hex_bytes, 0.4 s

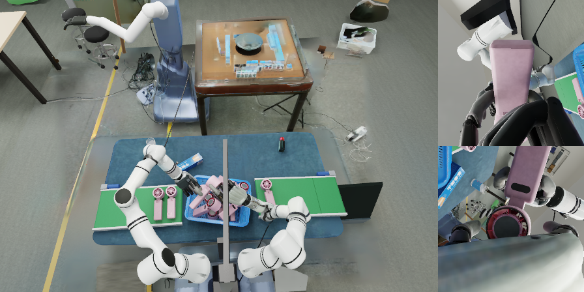R -35 1046 454, -82 18 55, -42 -84 -34, 86, tips -1 77 139, -12 149 155, -14 79 84, -31 80 76, -48 86 70. L -101 1068 416, 88 3 -47, 11 96 26, 45, tips 16 87 129, 34 131 146, 27 79 92, 41 82 81, 57 89 63. Camera 1394, -2 84 54, 100 2 0

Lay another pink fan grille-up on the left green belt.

67174156F92779B95320D80080080080080080080080080080080080080080080082C82679577A7D97CEFFF800800800800800800800800800800800800800800800
